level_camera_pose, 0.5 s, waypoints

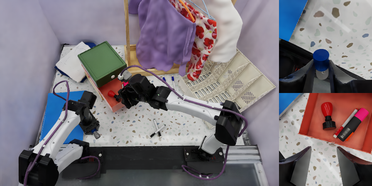R -61 783 399, -66 61 44, 62 11 78, 53. L -228 892 267, -7 99 8, 79 1 62, 26. Camera 973, 1 88 48, 100 -1 0
R485696350434561544562511578053 L443723317493599508579501562026

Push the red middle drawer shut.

R491703347438532572576501565049 L443723317493599508579501562000
